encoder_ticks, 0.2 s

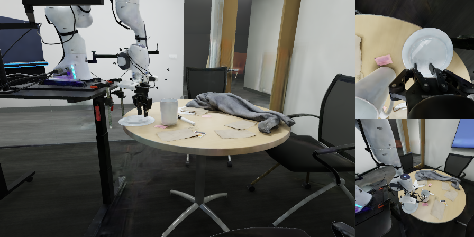R joints -20 45 3 -140 19 186 -87, 388 -141 36, 0 0 -100, -76 64 0, 46. Camera 618 -1175 332, -4 95 -29, 100 4 0
1822,2561,2085,457,2261,4168,1057,46

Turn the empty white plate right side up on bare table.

1816,2583,2088,473,2258,4176,1053,47
